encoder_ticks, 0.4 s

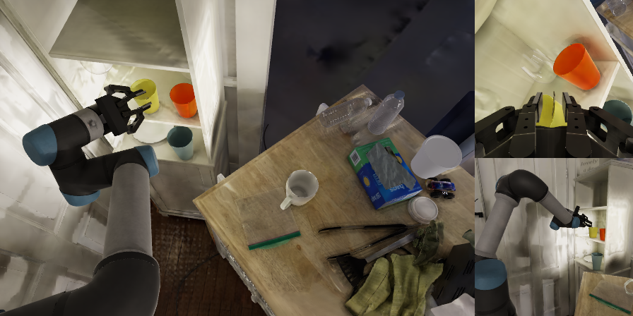R joints -163 -61 91 -173 -135 76, 724 174 299, 74 -52 -42, -64 -37 -67, 26. Camera 196 -82 997, 45 0 -89, 0 -100 0
190,1356,3087,75,508,2908,26

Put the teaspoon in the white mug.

180,1371,3081,60,515,2897,0
